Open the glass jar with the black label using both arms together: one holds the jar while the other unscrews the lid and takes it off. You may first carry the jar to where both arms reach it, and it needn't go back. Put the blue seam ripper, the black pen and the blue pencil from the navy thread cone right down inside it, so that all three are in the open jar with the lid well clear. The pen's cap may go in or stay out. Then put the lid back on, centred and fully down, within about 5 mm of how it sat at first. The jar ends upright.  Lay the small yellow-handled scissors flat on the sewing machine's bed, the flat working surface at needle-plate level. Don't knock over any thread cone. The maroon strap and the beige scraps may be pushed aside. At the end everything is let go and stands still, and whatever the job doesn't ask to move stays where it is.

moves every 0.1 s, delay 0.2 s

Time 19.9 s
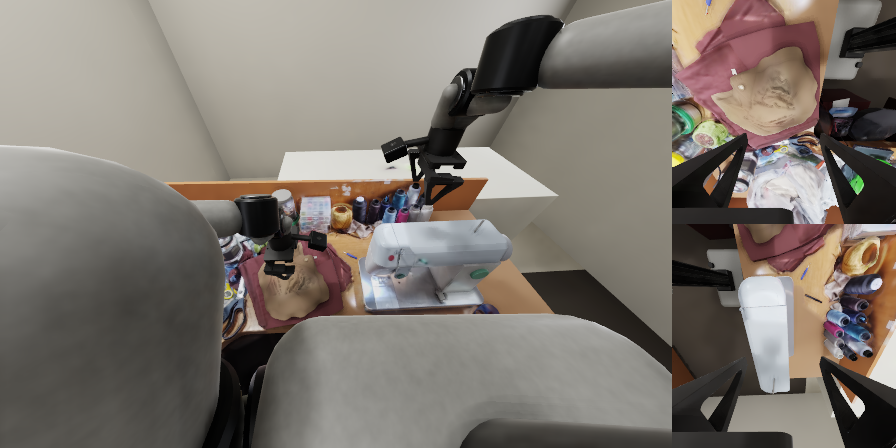C546 R548566341500600500499500600089e597496271 L464614323497600502504502400089e413526267

B519499500
B518498500
B518498499
B518498499
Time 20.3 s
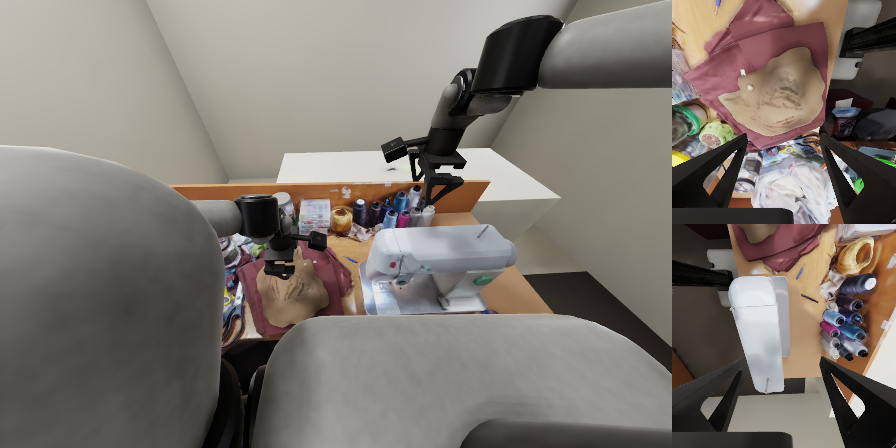C545 R550568342500600500499500600089e599498272 L467616324497600502504502400089e415528269

B519499499
B519499500
B519499500
B519499499
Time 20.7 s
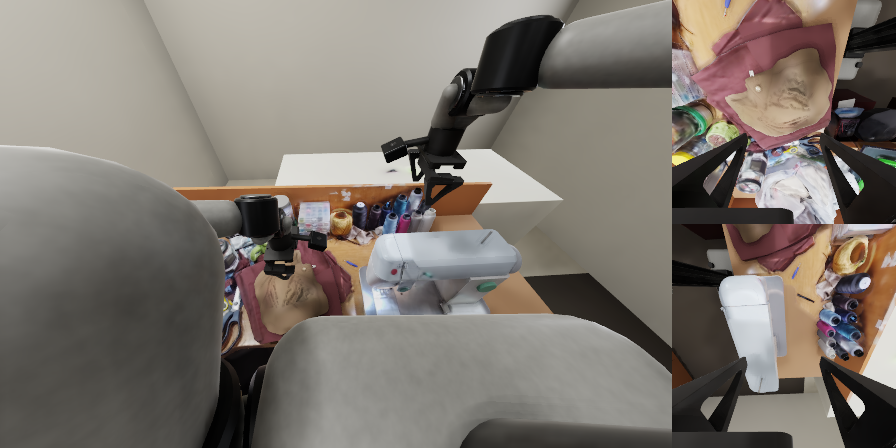C546 R549566341500600500499500600089e598496272 L465614323497600502504502400089e414526268

B519499499
B519499499
B519498499
B519498500
